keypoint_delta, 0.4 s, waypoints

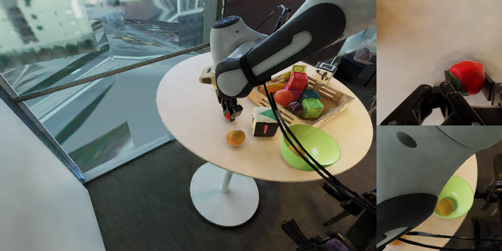R 158 479 524, 20 98 8, 41 -1 -91, 42. Camera 499, 0 72 70, 100 0 0

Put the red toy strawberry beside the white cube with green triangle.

R501501502518500466486500539
